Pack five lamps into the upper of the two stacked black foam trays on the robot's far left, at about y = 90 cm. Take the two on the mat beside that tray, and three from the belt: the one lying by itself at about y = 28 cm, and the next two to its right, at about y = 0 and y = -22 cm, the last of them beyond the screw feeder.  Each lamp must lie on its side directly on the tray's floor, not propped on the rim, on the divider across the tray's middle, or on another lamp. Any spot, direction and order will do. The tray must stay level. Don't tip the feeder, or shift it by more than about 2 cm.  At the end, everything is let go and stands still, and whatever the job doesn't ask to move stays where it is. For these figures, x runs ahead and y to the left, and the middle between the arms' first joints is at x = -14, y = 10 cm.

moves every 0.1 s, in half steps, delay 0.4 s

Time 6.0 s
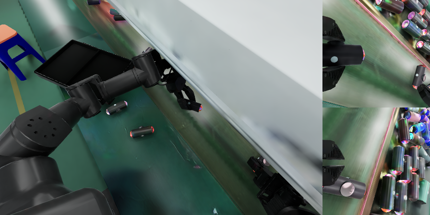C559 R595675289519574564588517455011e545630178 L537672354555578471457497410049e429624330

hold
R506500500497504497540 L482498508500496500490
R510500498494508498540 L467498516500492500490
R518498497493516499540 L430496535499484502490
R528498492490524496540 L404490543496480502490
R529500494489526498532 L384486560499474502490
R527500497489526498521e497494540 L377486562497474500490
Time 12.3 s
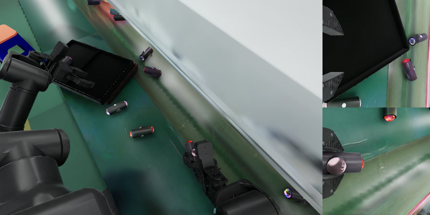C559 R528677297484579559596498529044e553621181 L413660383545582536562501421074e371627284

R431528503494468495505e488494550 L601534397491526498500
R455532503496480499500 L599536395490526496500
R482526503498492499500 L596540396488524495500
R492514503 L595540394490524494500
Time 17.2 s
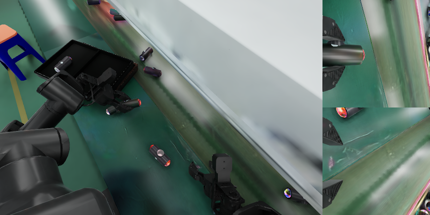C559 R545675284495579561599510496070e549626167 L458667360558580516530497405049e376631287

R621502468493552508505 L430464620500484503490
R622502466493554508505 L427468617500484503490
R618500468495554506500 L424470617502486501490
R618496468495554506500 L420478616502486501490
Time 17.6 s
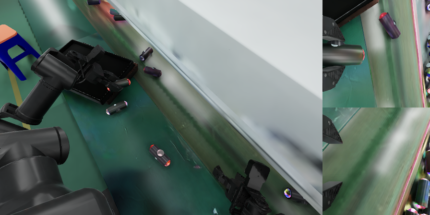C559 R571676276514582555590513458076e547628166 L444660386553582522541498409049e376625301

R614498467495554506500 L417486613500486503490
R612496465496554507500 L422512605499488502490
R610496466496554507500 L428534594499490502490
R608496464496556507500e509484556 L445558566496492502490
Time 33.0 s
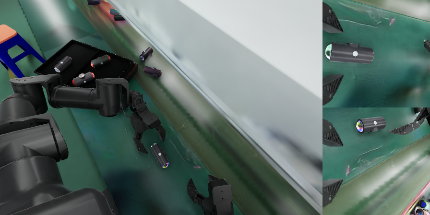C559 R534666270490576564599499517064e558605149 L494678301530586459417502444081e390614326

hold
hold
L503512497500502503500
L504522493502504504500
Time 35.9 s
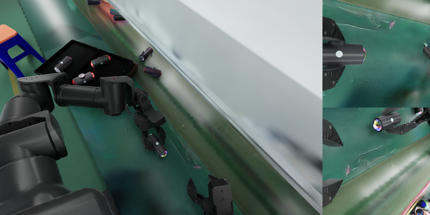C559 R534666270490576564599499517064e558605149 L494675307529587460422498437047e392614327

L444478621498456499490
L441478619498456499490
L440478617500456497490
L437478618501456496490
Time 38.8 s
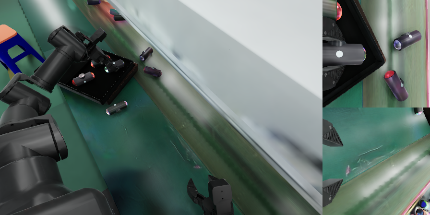C559 R534666270490576564599499517064e558605149 L433671421539588528556501417047e388613324

L501458487506502502500
L500442476510504506500
L507452443515510508500
L511470417518514507500
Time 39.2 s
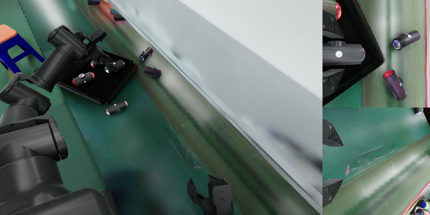C559 R534666270490576564599499517064e558605149 L434670421540588528556501417063e387613324

L517498390518518507509
L520514380518518507509
L520526371516516509512
L520524371515516510508
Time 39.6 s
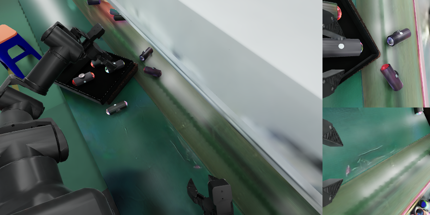C559 R534666270490576564599499517064e558605149 L435660413538586533552510415064e381615317

L518528370512514511508
L515536370512512511506
L510542382509510508500
L507542392506508508500
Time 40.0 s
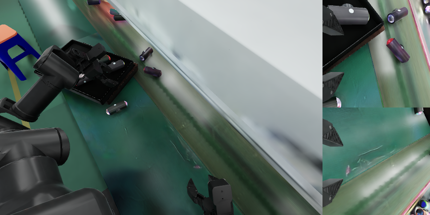C559 R534666270490576564599499517064e558605149 L438663389537584540541524412075e373623297

L501534426503504505500
L502524449500504503500
L498512477
L501506490
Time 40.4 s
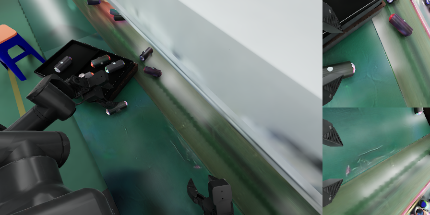C559 R534666270490576564599499517064e558605149 L441670366534582545533534412082e368625275

hold
hold
L503510503499490502500
L509520508496482502500
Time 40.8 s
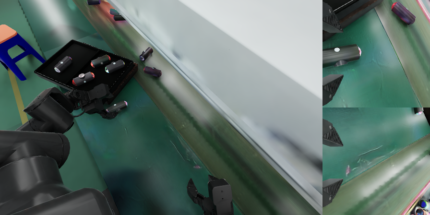C559 R534666270490576564599499517064e558605149 L441673357534583545530536412082e366623267

L525530511494476500494
L527540518493470499494
L527542515493480499493
L521538516496488499500
L511528512497494500500
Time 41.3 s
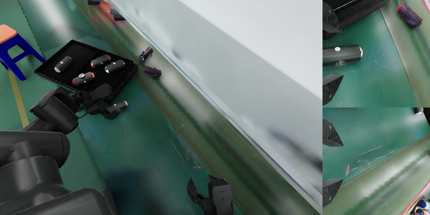C559 R534666270490576564599499517064e558605149 L441677359528584547538535415082e369627270

L506520508
L502510504500498500460
L502504501500500500460
L500502500498500499460
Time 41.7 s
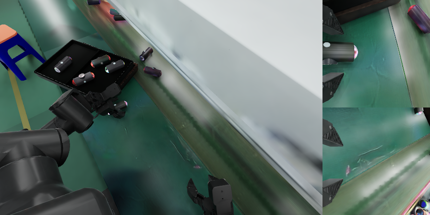C559 R534666270490576564599499517064e558605149 L445684362522585547550532419075e377634277

L501502498498500499461
L501504496497500500464
L501504496499500502464
L503504497500500500464
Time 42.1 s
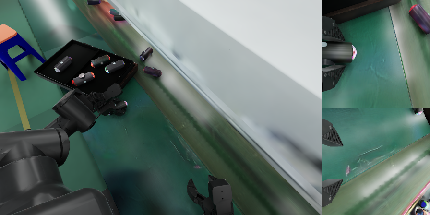C559 R534666270490576564599499517064e558605149 L445686363521585548551532420048e378636277

L503502497
L501502496
L501504496
L503502497
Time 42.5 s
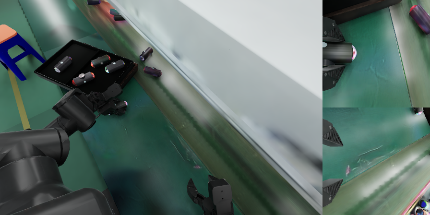C559 R534666270490576564599499517064e558605149 L445686363521585548551532420047e378636277

L501502498
L500502497
L501502496
L503502497
L501502498
L500502497
L503490497498502499490
L505478497500504497490
L510442506506510490490
L510410519513514482490
L493396542514512483490
L477392560515510486490
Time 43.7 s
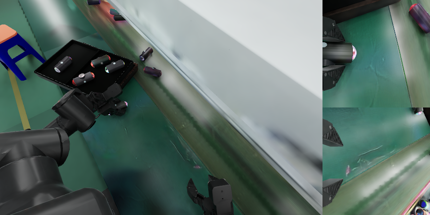C559 R534666270490576564599499517064e558605149 L446685362523586546550530419047e378635277

L442408582513500498490
L408432593508490507490
L393460592499484513490
L391478585495480514490
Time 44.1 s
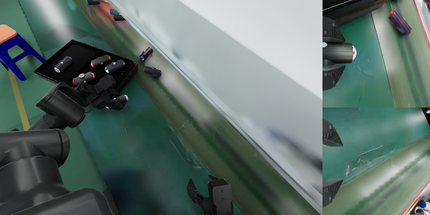C559 R534666270490576564599499517064e558605149 L449669365538580547545529415047e374632276

L414512565492480515490
L438540547492482515490
L468550525494490510490
L487546512496494505490
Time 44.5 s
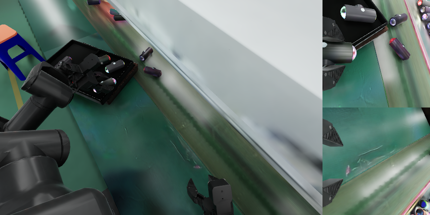C559 R534666270490576564599499517064e558605149 L432658381532581549548531418047e371627284

L496530507
L496518505
L496504505
L496498505
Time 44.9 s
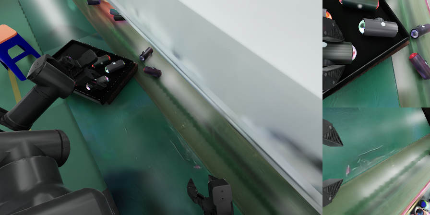C559 R534666270490576564599499517064e558605149 L422666389520586547554530421047e370624291

L498496506
L498496506
L498496506
L496496505
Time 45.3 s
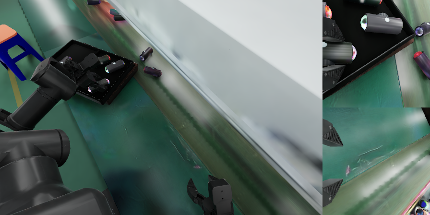C559 R534666270490576564599499517064e558605149 L421670389520586546554530421047e371625290

L497496503
L497496503
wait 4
L500500500502500501519
L500500500502502501519
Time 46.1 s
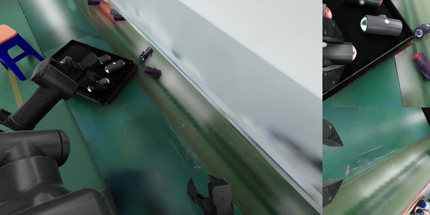C559 R534666270490576564599499517064e558605149 L421670389520586547554531422047e371625290

L501492498500502500516
L500486497498500499508
L500460497501502498500
L500440497503506497500
L494422492504510495507
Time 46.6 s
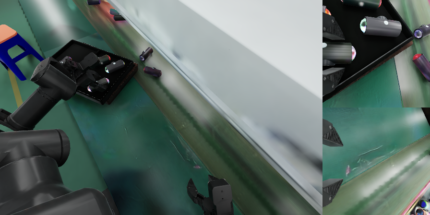C559 R534666270490576564599499517064e558605149 L421669390519586548554531422060e371625290

L488416487504512495507
L485418484503504500512
L487426481502496504509
L499444483500492506508
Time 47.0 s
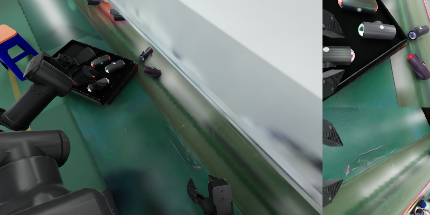C559 R534666270490576564599499517064e558605149 L421660388522585547552530420065e369622291

L501460487498490506500
L504480493499496504500
L501494498
hold
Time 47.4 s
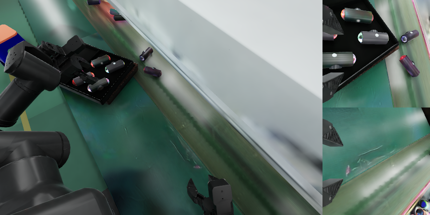C559 R534666270490576564599499517064e558605149 L418645385523585547552531420076e365615292

hold
hold
hold
hold
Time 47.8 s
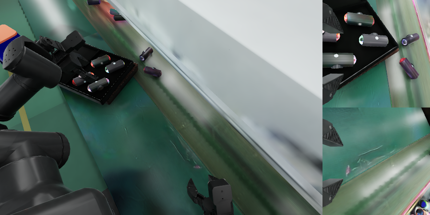C559 R534666270490576564599499517064e558605149 L419641384520586548554531422079e364612295

hold
hold
hold
hold
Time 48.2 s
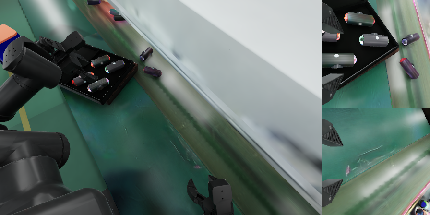C559 R534666270490576564599499517064e558605149 L419641384519586548554531422079e364612295

hold
hold
hold
hold
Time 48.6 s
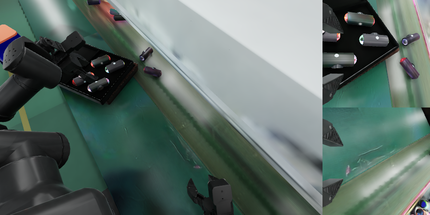C559 R534666270490576564599499517064e558605149 L419642384519586548554531422079e364612295

hold
hold
hold
hold
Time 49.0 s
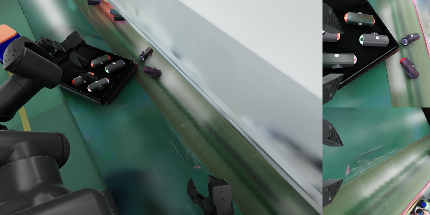C559 R534666270490576564599499517064e558605149 L419642383519586548554531422079e364612295

done
